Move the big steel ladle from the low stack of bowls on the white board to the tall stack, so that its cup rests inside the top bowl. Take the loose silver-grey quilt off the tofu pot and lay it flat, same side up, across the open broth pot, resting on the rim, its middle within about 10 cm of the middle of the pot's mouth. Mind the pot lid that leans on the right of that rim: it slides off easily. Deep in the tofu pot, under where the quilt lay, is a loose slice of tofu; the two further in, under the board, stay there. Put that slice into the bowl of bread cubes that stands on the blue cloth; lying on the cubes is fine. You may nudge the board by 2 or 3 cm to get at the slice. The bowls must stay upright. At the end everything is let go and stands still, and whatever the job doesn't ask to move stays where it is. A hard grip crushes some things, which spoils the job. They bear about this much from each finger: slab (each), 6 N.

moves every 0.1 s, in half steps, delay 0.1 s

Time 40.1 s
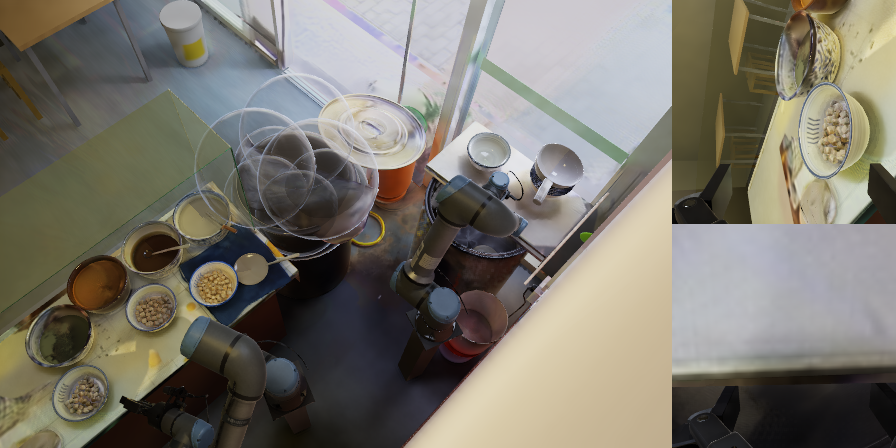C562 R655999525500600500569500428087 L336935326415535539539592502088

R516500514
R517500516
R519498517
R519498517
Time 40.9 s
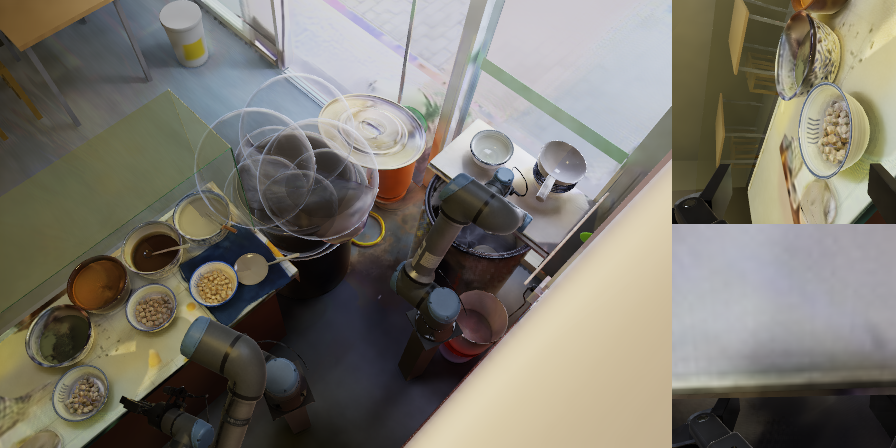C562 R660999530500600500569500428087 L336935326415535539539592502088

R507488505
R503480499
R499472497
R497472497
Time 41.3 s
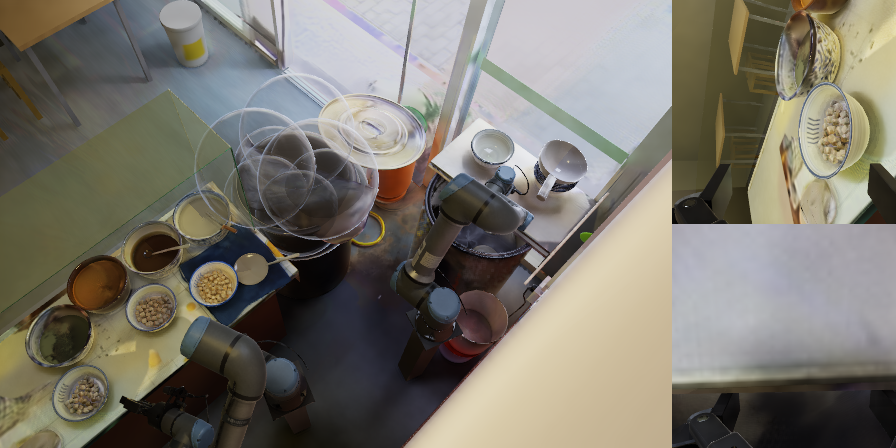C562 R661999531500600500569500428087 L336935326415535539539592502088

R495474496
R495474496
R497484497
R498490499
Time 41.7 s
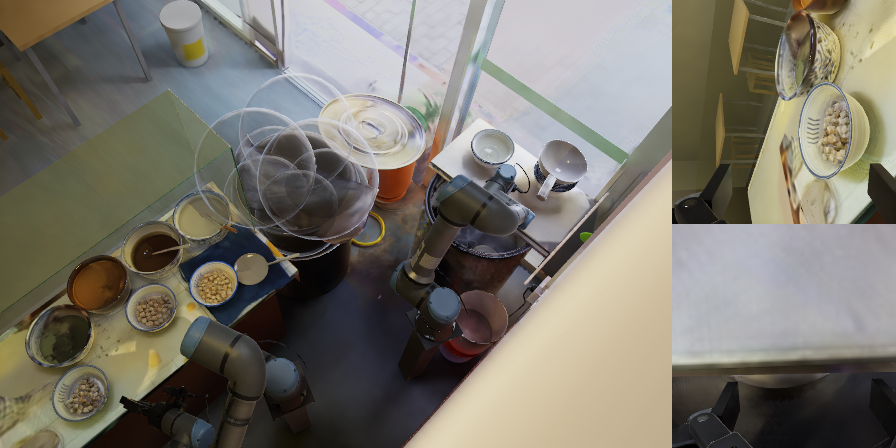C562 R661999530500600500569500428087 L336935326415535539539592502088

hold
hold
R496502494496500498500
R484516478488502493500
R468532453476504485500
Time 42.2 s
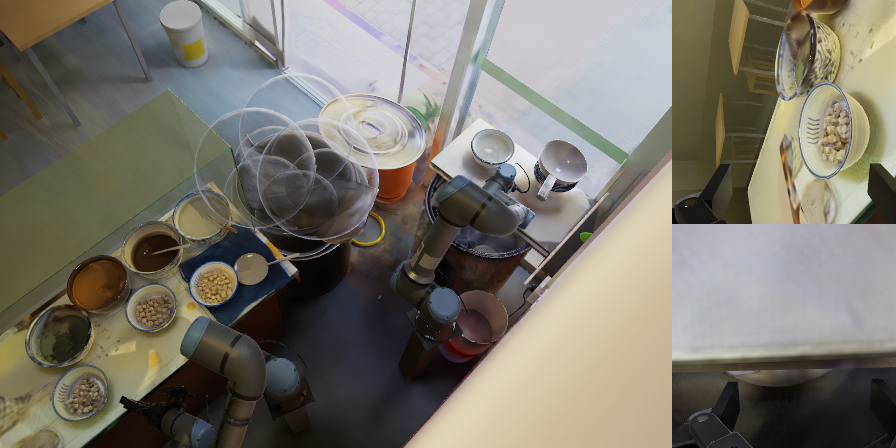C562 R660999529501600499569498428087 L336935326415535539539592502088

R454546430465506476500
R453546414458506466500
R455536404456506457500
R460522402457502448500
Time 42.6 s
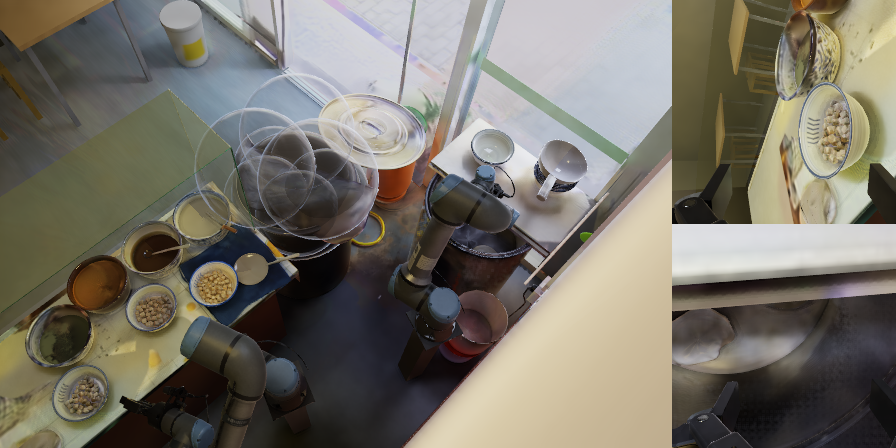C562 R653999517517596477564472429087 L336935326415535539539592502088

R466506409461498444500
R472490420467494440500
R480478437475490443500
R483472453483488449500
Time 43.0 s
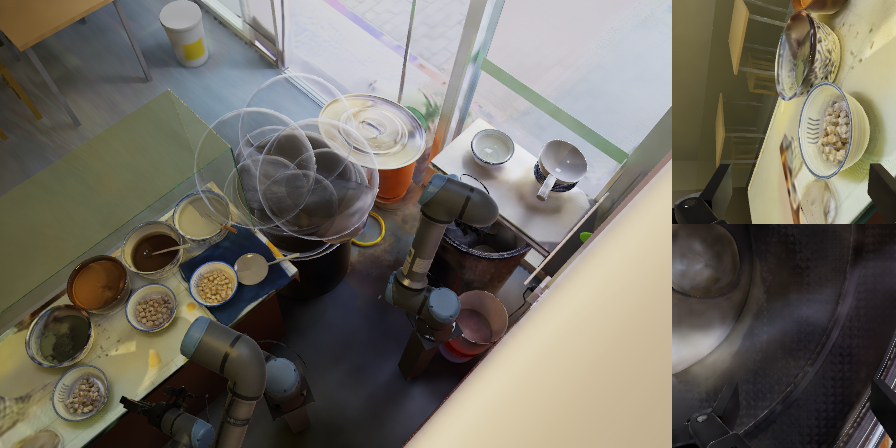C562 R647999501548576457548436440087 L336935326415535539539592502088

R489474469489488460500
R492482483494492473500
R497492492496496489500
hold
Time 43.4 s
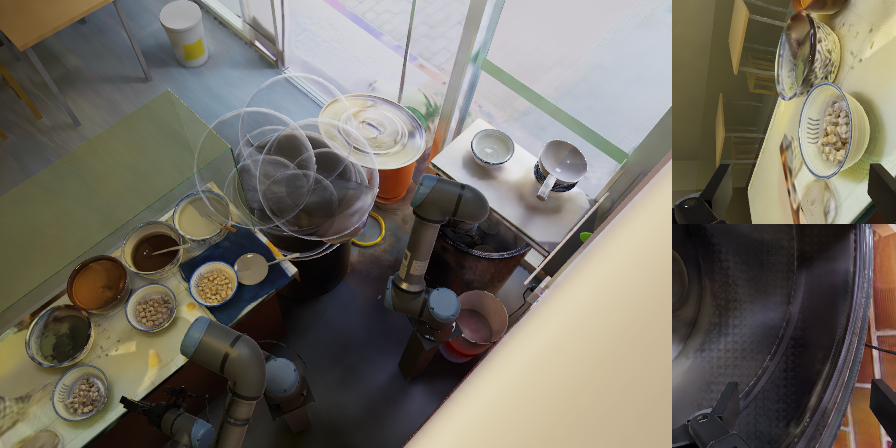C562 R645999496567560456535422448087 L336935326415535539539592502088

hold
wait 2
R504512502497500503500
R512544507486502511500
R522592514472506525500
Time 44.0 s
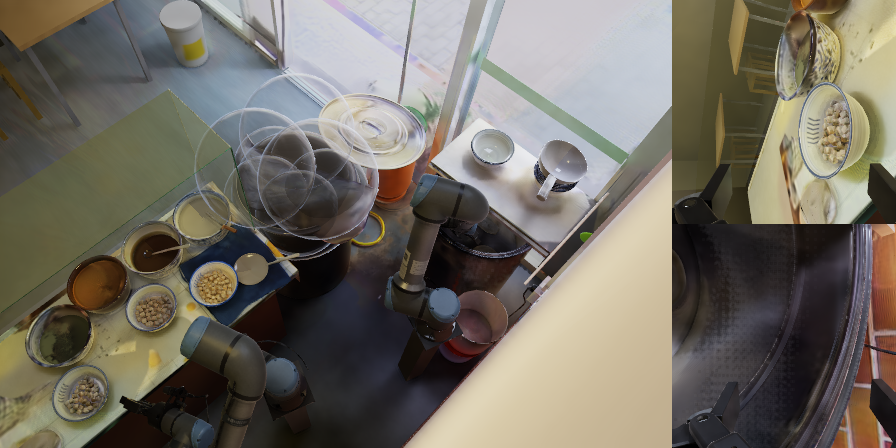C562 R645999496566560455536422449087 L336935326415535539539592502088

R532638512458508536500
R534670502450510544500
R530686487448512549500
R521686472452514551500
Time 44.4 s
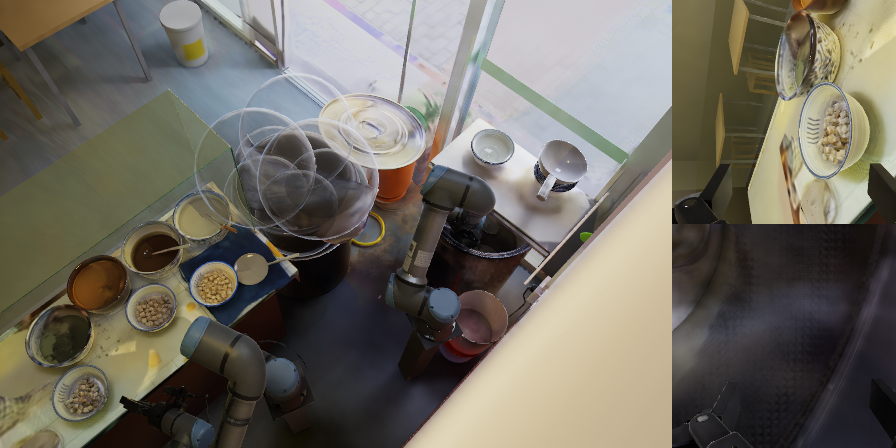C562 R651999497550559436552421468087 L336935326415535539539592502088

R512670464459514550500
R503636462467512540500
R499588471480508526500
R498540484491504511500
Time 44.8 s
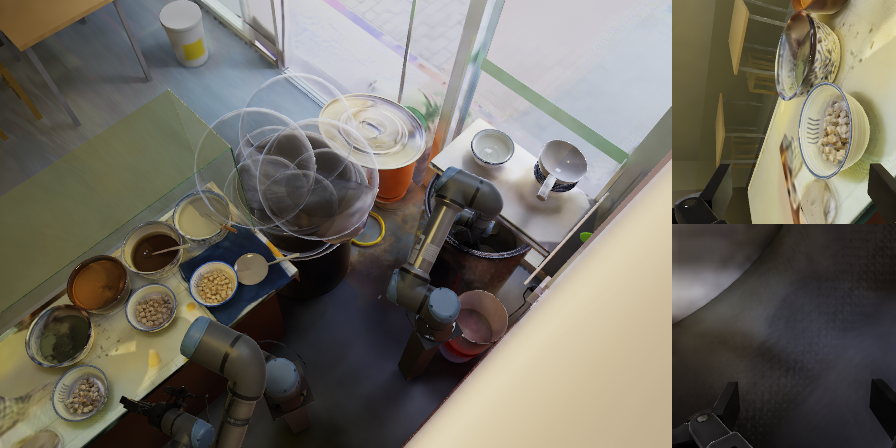C562 R653999491528552419571432481087 L336935326415535539539592502088

R500512496
hold
hold
hold
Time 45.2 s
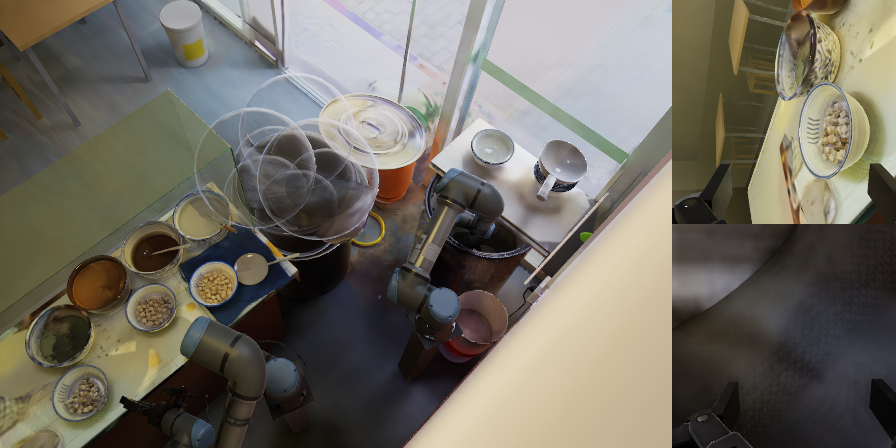C562 R653999490526551418573434482087 L336935326415535539539592502088

hold
R496514518507498505500
R486548566523496517500
R474586630544488530500
R465604679556480536500
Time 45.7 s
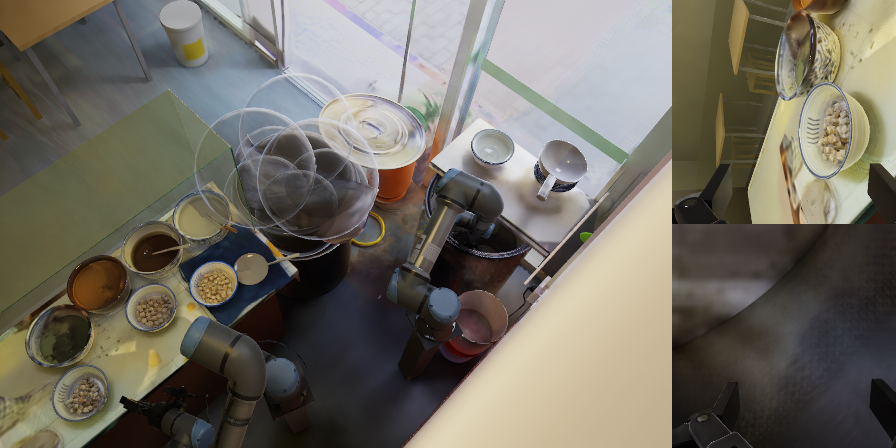C562 R651999497524559423577440478087 L336935326415535539539592502088

R465590684557474534500
R476558640542478525500
R487524569520488513500
R496506518505496502500
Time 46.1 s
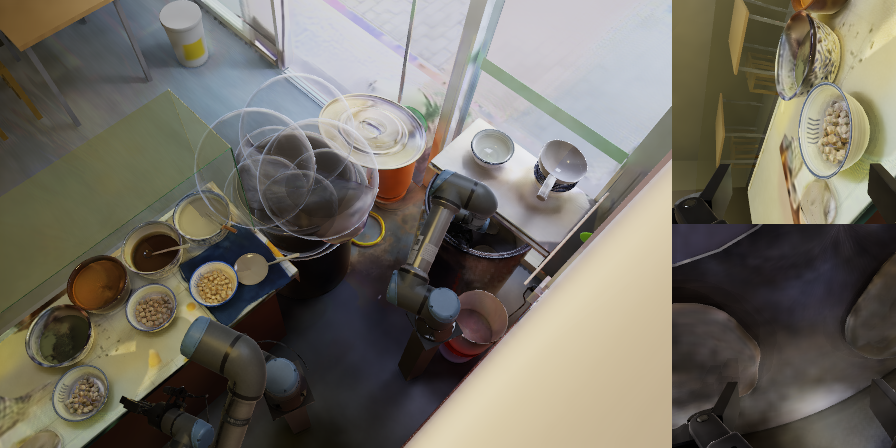C562 R646999525518583448589464474087 L336935326415535539539592502088

hold
hold
hold
hold
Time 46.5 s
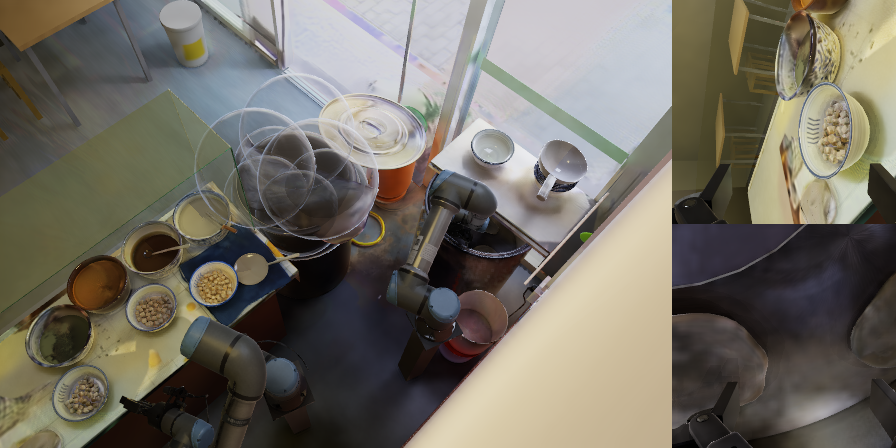C562 R646999526519584449590464474087 L336935326415535539539592502088

R493502501502506501500
R471510502508522506500
R439518506518544510500
R415520511522562514500
R400516519523572517500
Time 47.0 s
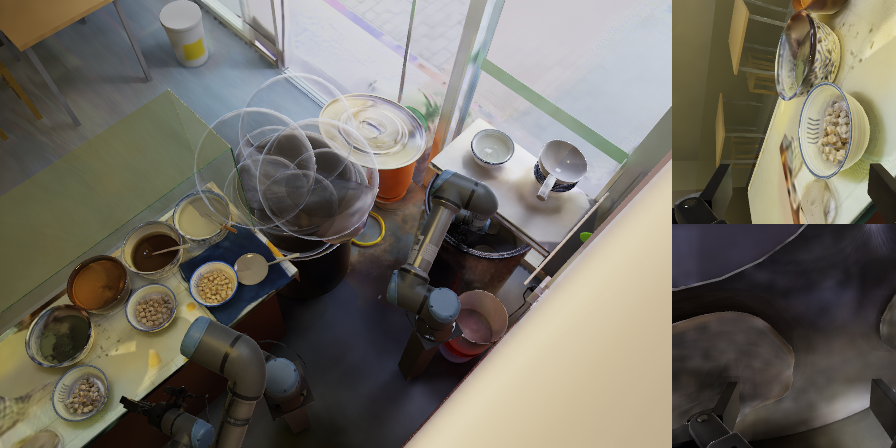C562 R639999526507588452585470457087 L336935326415535539539592502088

R397506527521576522500
R403498532517572521500
R423490532512560518500
R451490522506540511500
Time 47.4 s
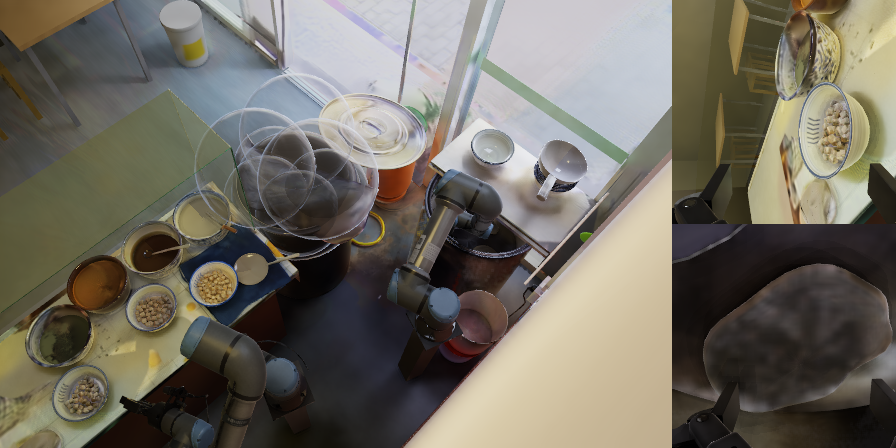C562 R621999531477591467559487421087 L336935326415535539539592502088

R479492513503518508500
R496496505
hold
hold
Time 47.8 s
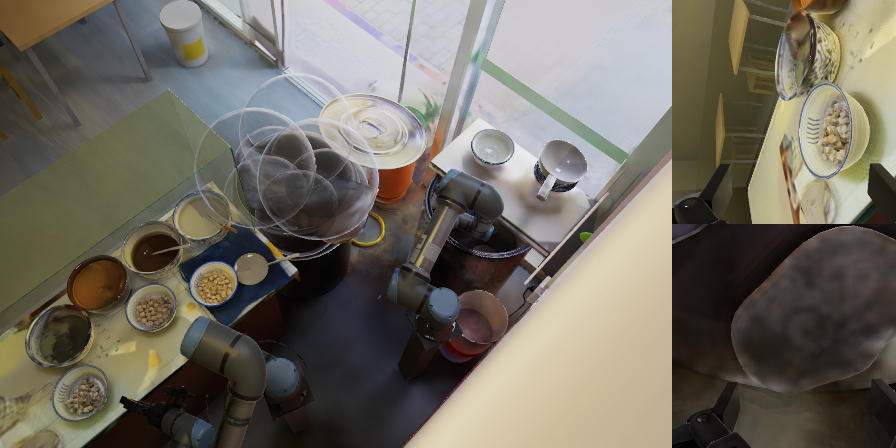C562 R616999533469591472550491414087 L336935326415535539539592502088

hold
R507506510496504494500
R515518526488510482500
R521530542482516470500
R517530536483514473500
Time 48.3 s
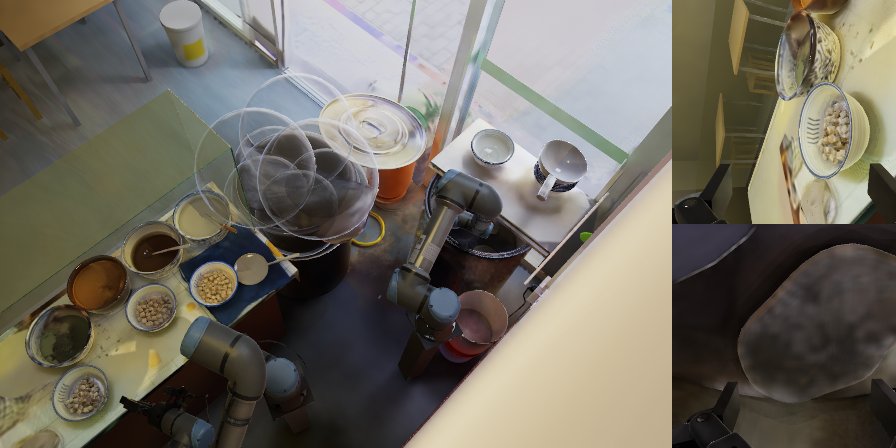C562 R618999536474592470545484412087 L336935326415535539539592502088

R507518518491508485500
R501508503
R497504497
R497504497
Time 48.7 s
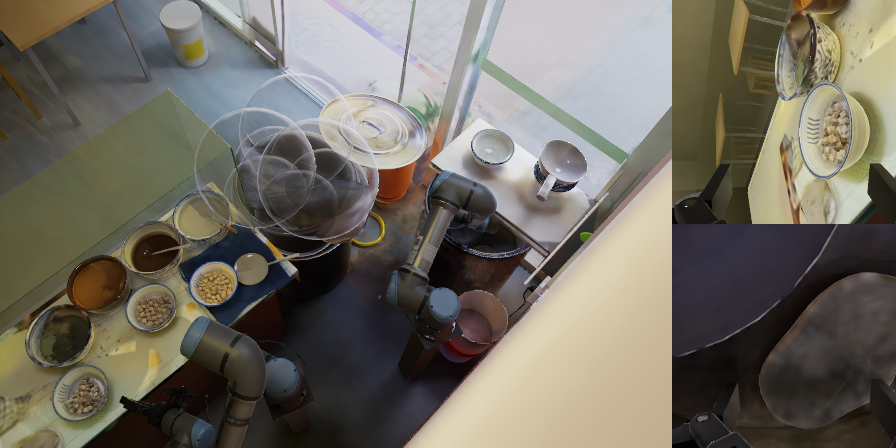C562 R620999540481592466539475411087 L336935326415535539539592502088

R497502497
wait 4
R502502496
R505504493
R507506488
R511506485499502502500
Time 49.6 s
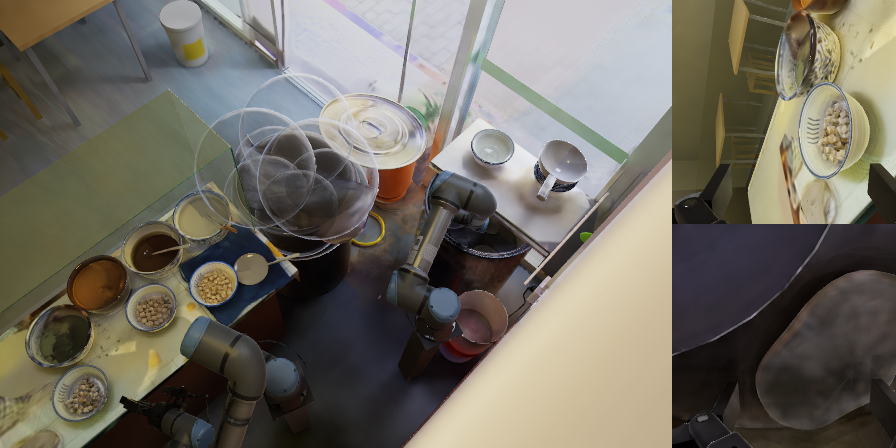C562 R620999539481592466539475411087 L336935326415535539539592502088

R511502479
R515500476497504501500
R514496473495502498500
R519492478491502496500
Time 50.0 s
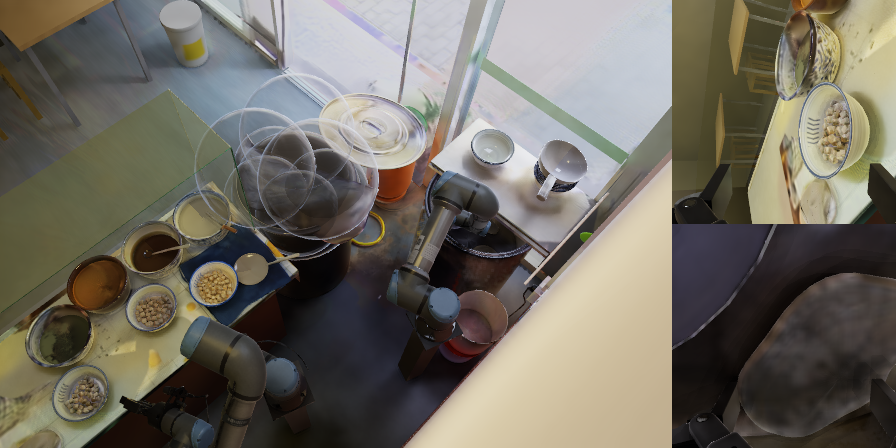C562 R621999535479591465538475411087 L336935326415535539539592502088

R518492475493502497500
R517494477
R517494477496502498500
R516494479495502498500
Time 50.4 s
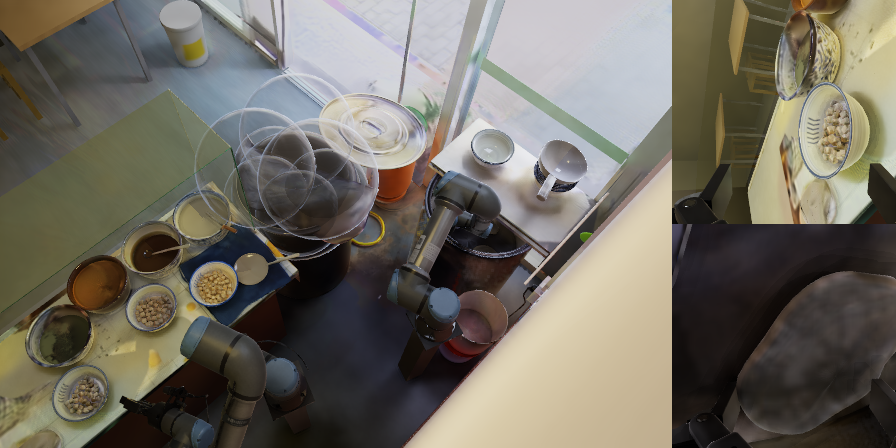C562 R624999530480590461537470412087 L336935326415535539539592502088

R513494486495502498500
R512494488497502497500
R510494487498500495500
R513494486499500493500
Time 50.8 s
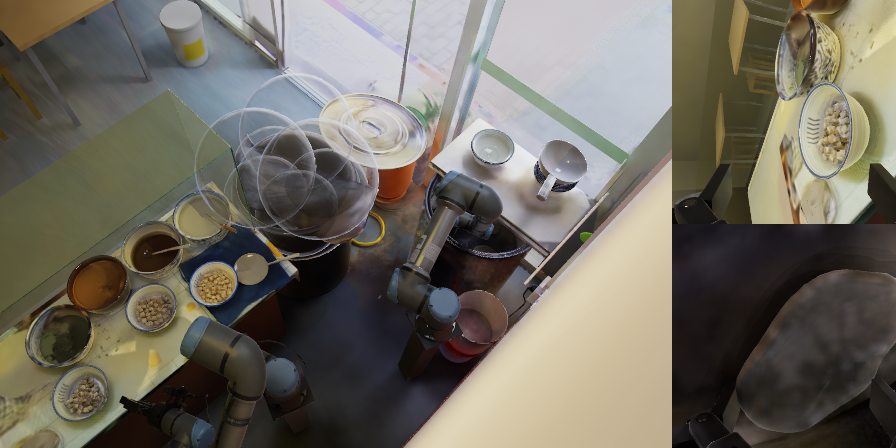C562 R626999527481589459535467412087 L336935326415535539539592502088

R512496488499502493500
R509496489501502494500
R510498487
R508496491502502496500
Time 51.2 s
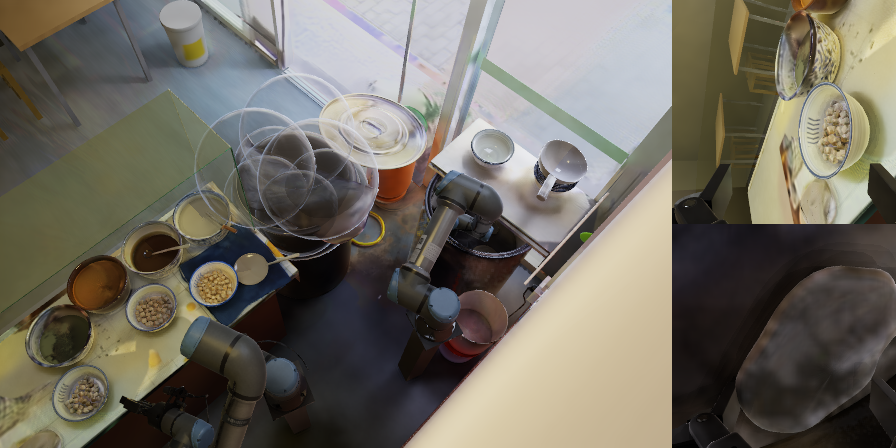C562 R627999524484589458533465412087 L336935326415535539539592502088

R510496491
R510496493
R510496493
R507496494
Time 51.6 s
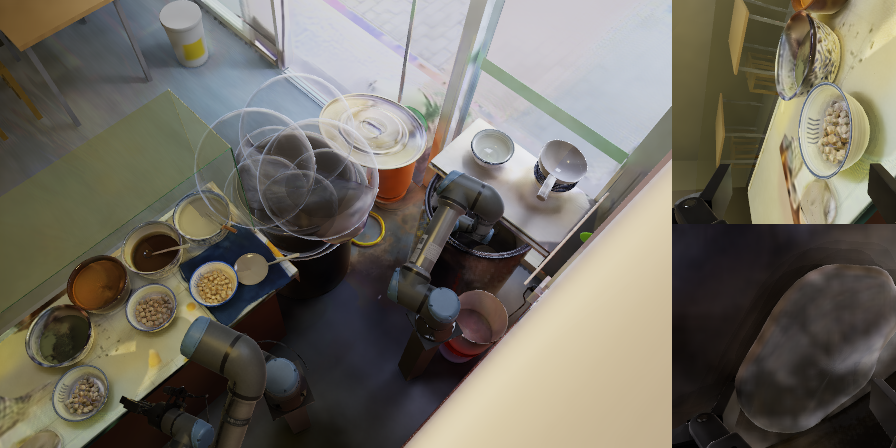C562 R628999522485590459532465412087 L336935326415535539539592502088

R507496494
R508496497501502498500
R507496499
R505496498498502499500
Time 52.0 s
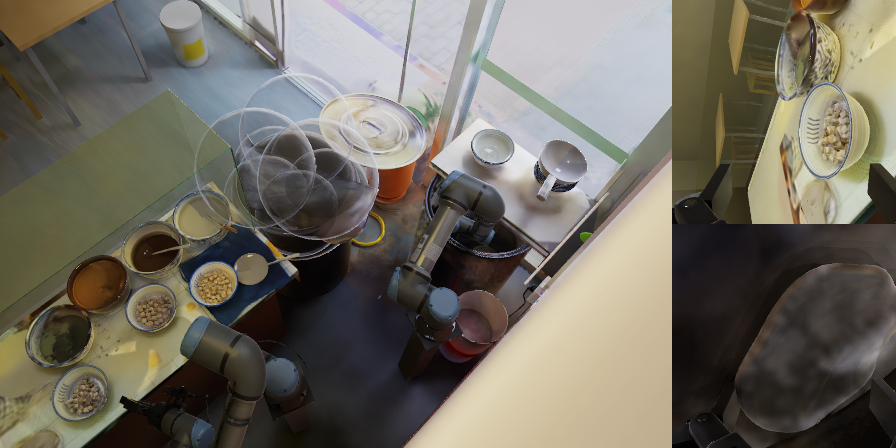C562 R629999520485590459532465412087 L336935326415535539539592502088

R505496498
R505496498
R505496498498500499500
R506496496
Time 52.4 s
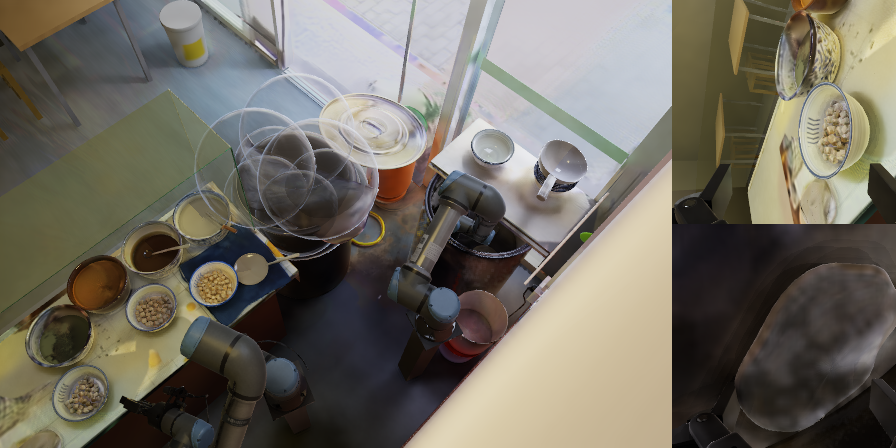C562 R629999520485589458531464412087 L336935326415535539539592502088

R506496496496500498500
R505496498
R505496498
R505496498498500499500
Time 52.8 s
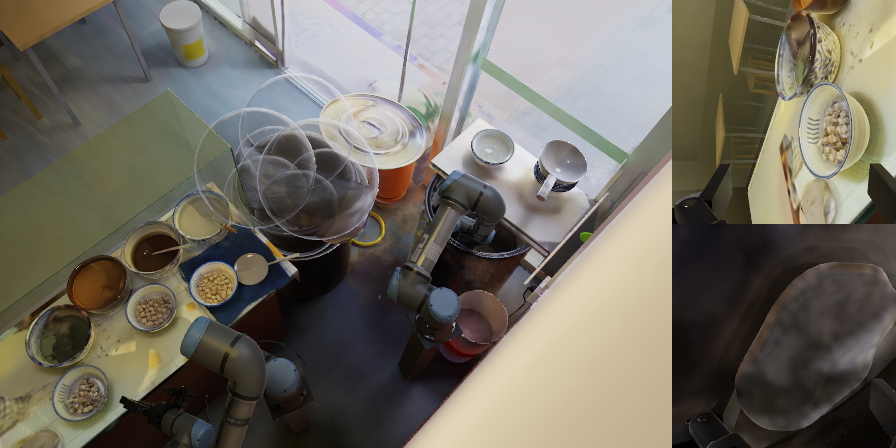C562 R630999519485589456531462413087 L336935326415535539539592502088

R506496496
R505496498
R504498500
R504498502
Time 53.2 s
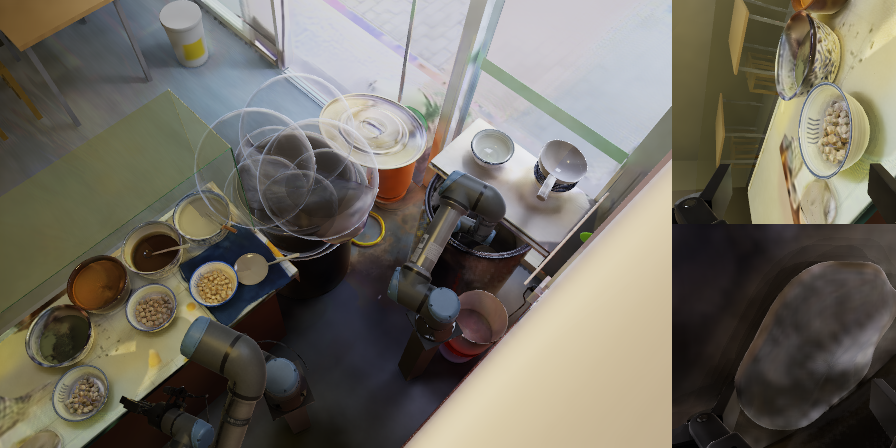C562 R630999518485588455531461413087 L336935326415535539539592502088

R504498502
R504498502
R502498501
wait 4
R504498500494500493500
R508496497492500488500
R511496490492502488500
R511500481494502493500
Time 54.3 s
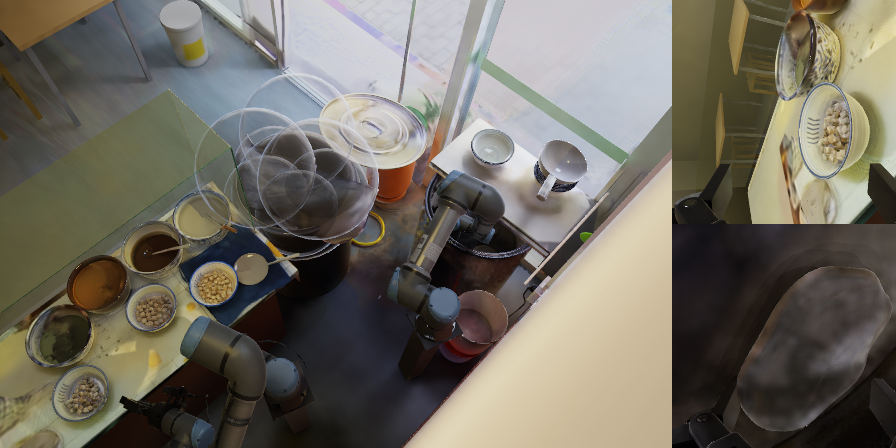C562 R632999518489588453529457414087 L336935326415535539539592502088

R510500476
R513500475498502499500
R510500472
R513500475500504500500
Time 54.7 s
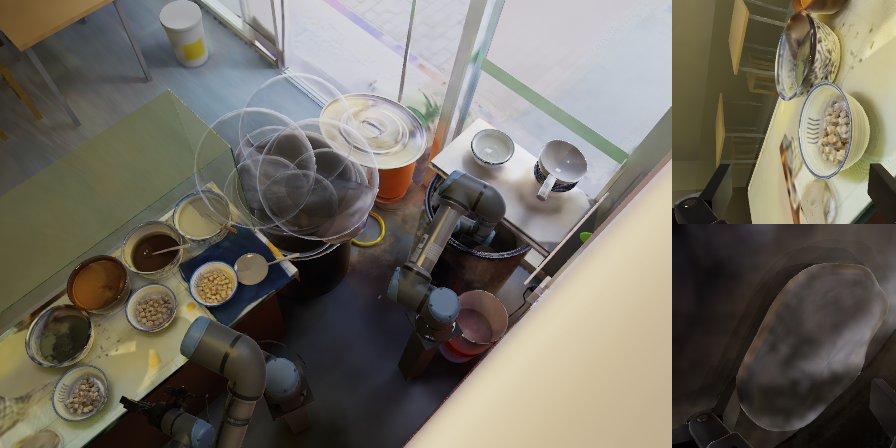C562 R634999514491587451527455415087 L336935326415535539539592502088

R510500476
R511500479500504500500
R508498482499502497500
R509494484495502496500
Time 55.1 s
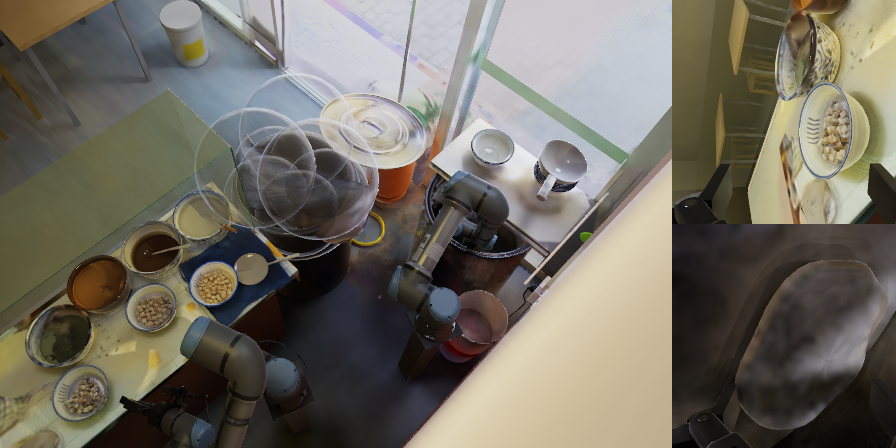C562 R636999510490587452525455414087 L336935326415535539539592502088

R507490488491498492500
R509486489487498490500
R508486491487498490500
R508484491489498491500
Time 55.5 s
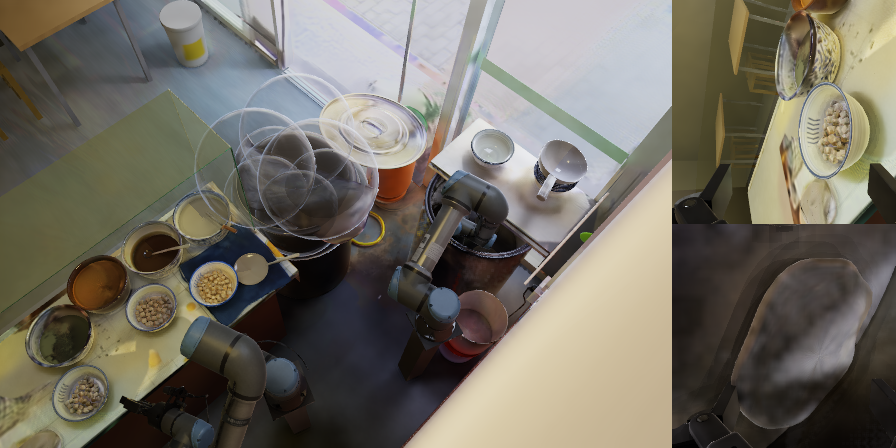C562 R637999507494584447523449417087 L336935326415535539539592502088

R507484490491498492500
R508482491491498492500
R509480489490498493500
R509478489489498495500
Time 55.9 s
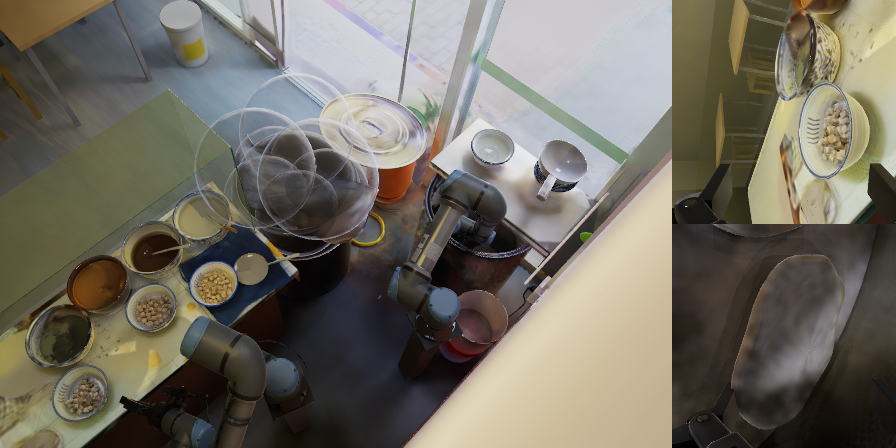C562 R639999505499581441521443421087 L336935326415535539539592502088

R510476487490498493500
R512478488490500493500
R511476485491500492500
R511476485489500491500
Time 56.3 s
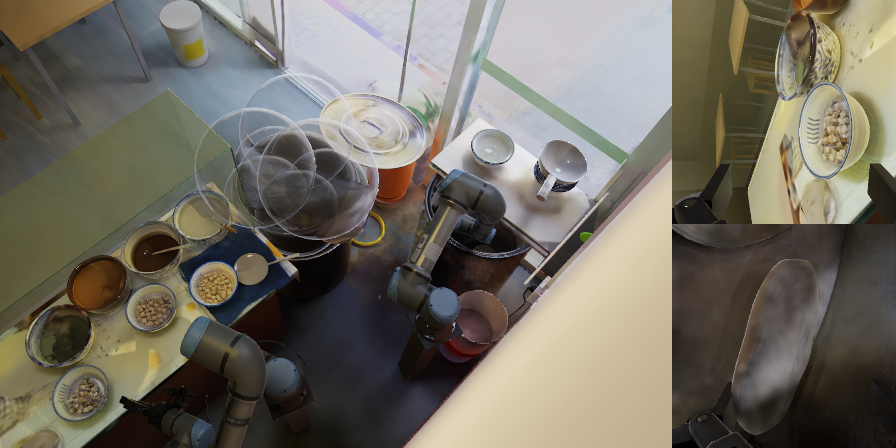C562 R641999503503577436520437425087 L336935326415535539539592502088

R512478488488498488494
R511482490487498485494
R512488492487500485486
R512492488486500487492
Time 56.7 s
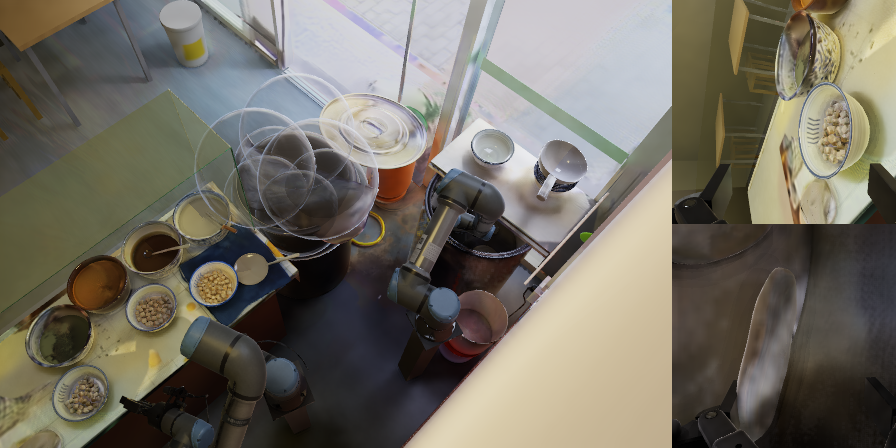C562 R643999501509572431515430430081 L336935326415535539539592502088

R508498492488500493492
R503504499496506494486
R499510506503512493486
R499510506505512493486
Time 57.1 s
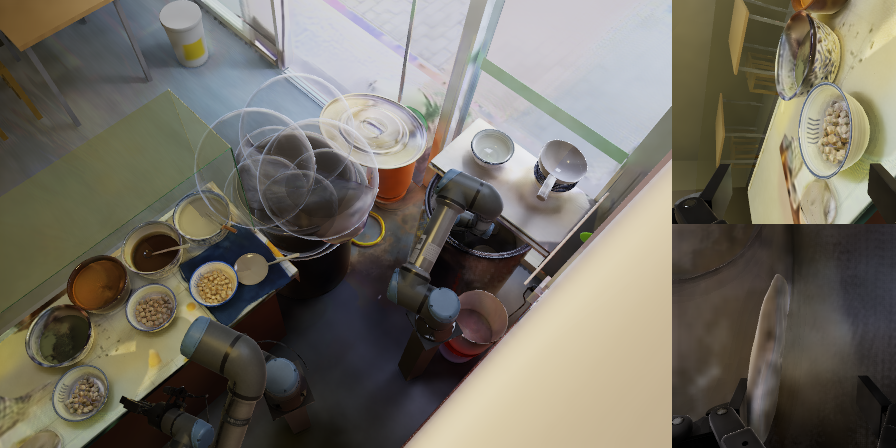C562 R644999501512567427509426433065 L336935326415535539539592502088

R500512504503510493488
R498512504503510493488
R499512502503512493488
R499510497505508493494
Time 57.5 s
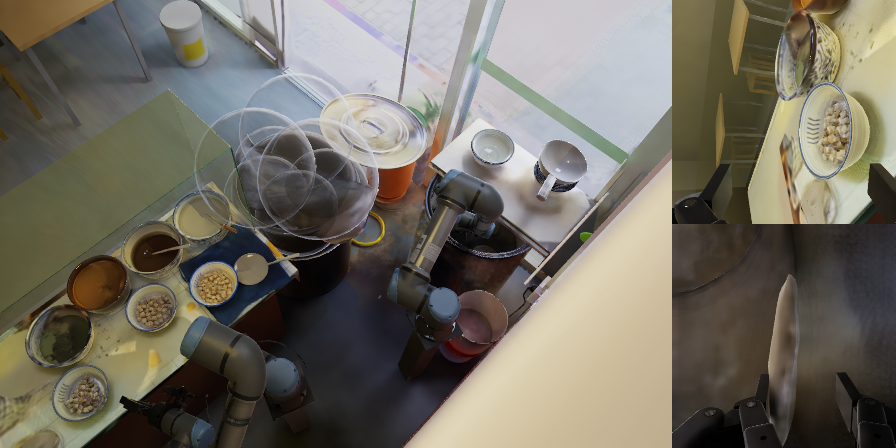C562 R645999502510569428501428431046 L336935326415535539539592502088

R499508493505506493494
R497508492503506493495
R499506493503506493500
R500504496502504495500
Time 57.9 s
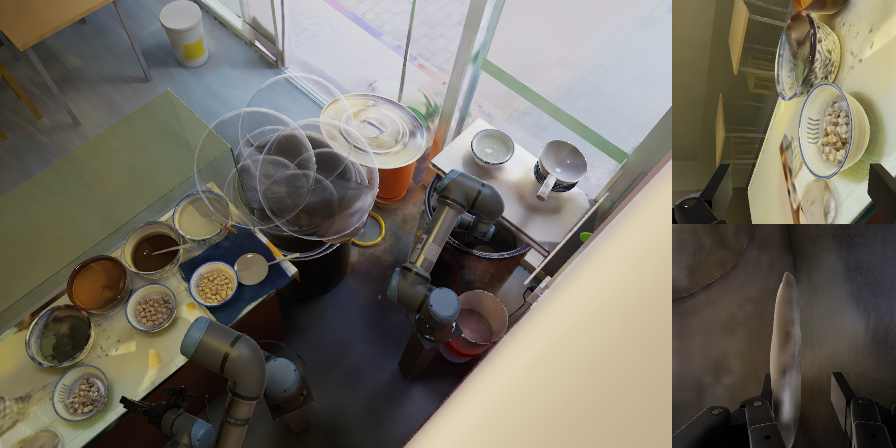C562 R644999501510570430495430429041 L336935326415535539539592502088

R499506493502502496487
R500504496501502498487
R500506496501502498488
R500508496
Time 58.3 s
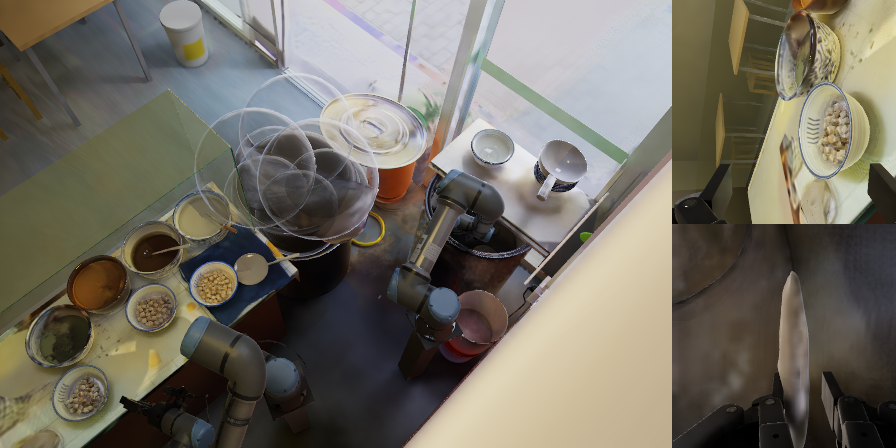C562 R644999501511571431492431428028 L336935326415535539539592502088

R498508495501504498500
R498508495
R498508495
R498508495500502500500
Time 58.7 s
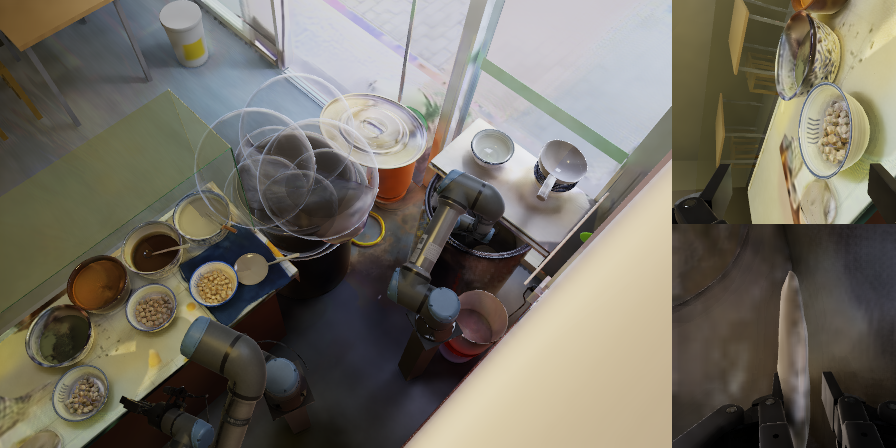C562 R645999500510572431490432428028 L336935326415535539539592502088

R498508495
R498508495501504498500
R498508495
R498506495
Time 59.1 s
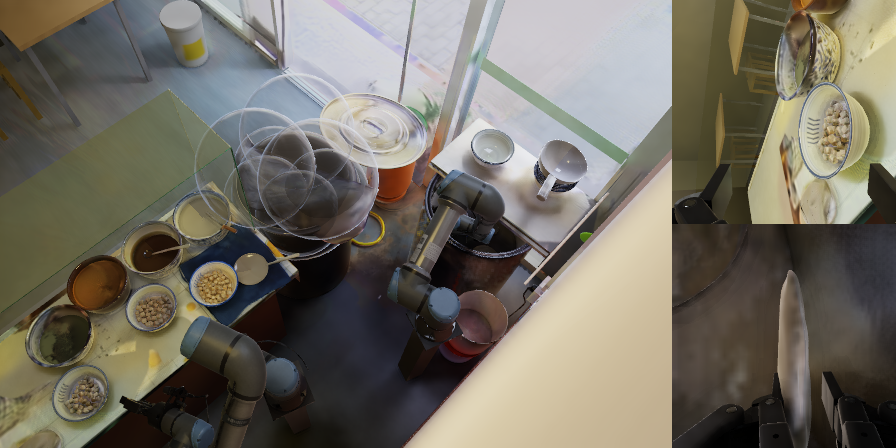C562 R645999500510572431488432427028 L336935326415535539539592502088

R498504495
R499502497
R499502497
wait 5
R499502502500500500483
R501504503500500500483
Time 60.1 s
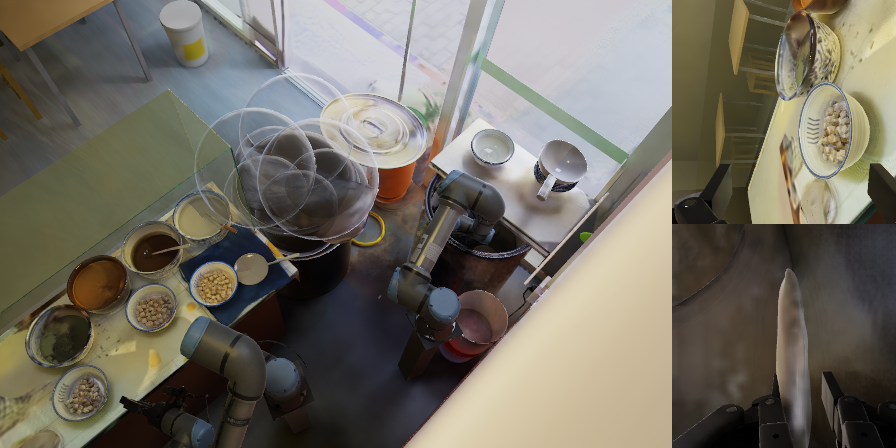C562 R644999499510572431488432428027 L336935326415535539539592502088

R500504504500500500485
R500504504
R500502504
R500502504
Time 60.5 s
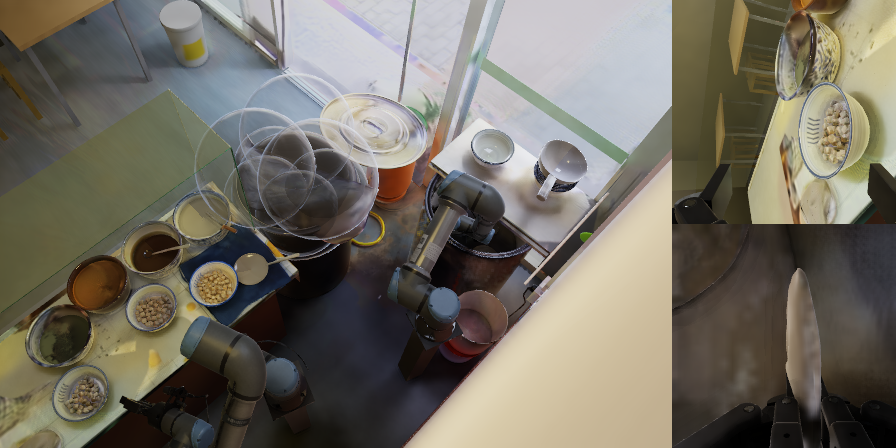C562 R645999500510572431488432428011 L336935326415535539539592502088

hold
hold
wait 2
R520488504496494494500
R564458513492482479500
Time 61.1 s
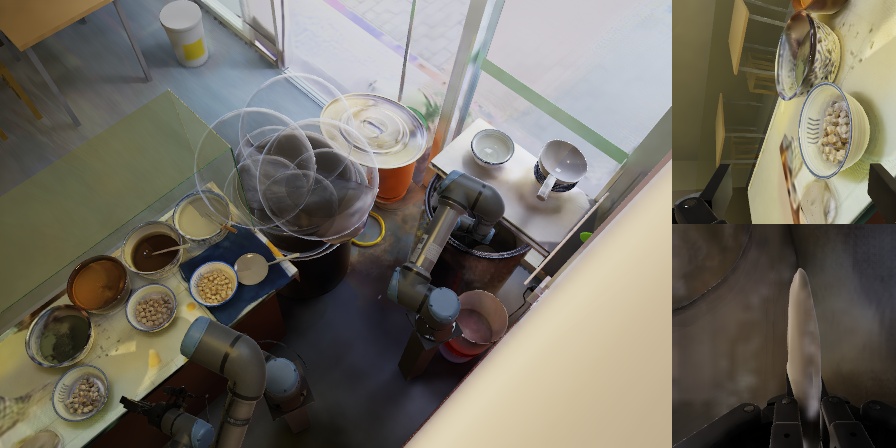C562 R645999500510572431488432428011 L336935326415535539539592502088

R604428526489470465500
R596426529490472467500
R554456521496484483500
R516484507500496496500
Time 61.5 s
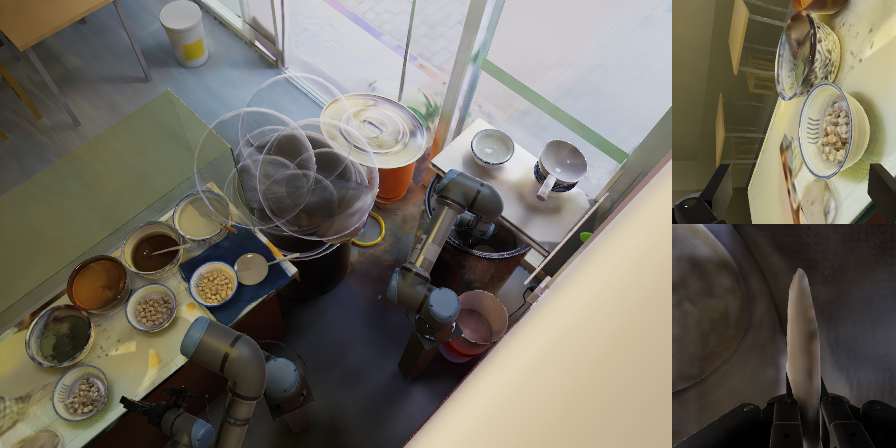C562 R659999504532564430487430430011 L336935326415535539539592502088

R503496503
hold
hold
hold
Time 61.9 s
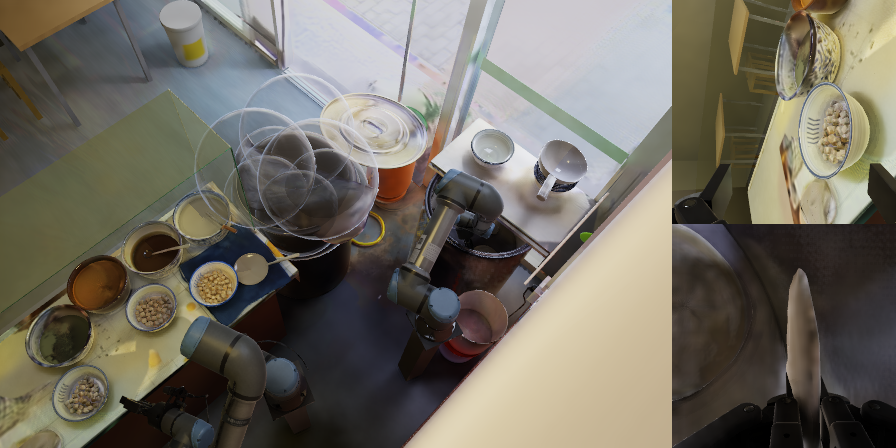C562 R660999504533563430487430430011 L336935326415535539539592502088

R507466494491492496500
R517398486468474488500
R528336486449456482500
R525344498453456484500
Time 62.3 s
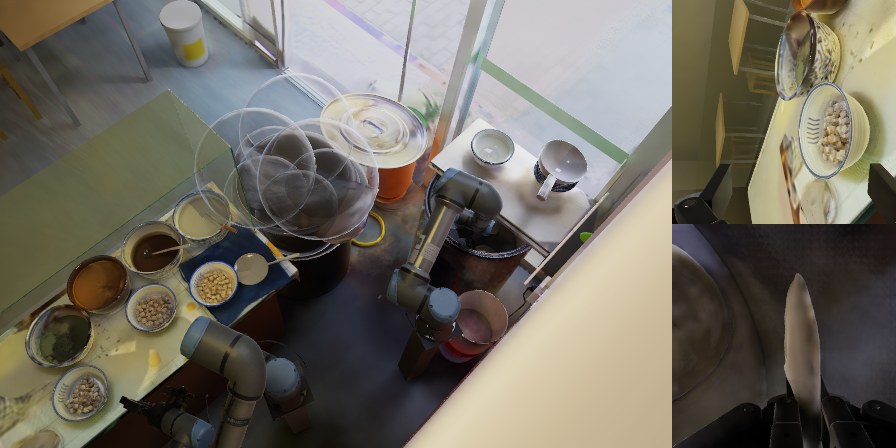C562 R662999503542554427490423437011 L336935326415535539539592502088

R514414502475474491500
R504476502493492497500
hold
hold
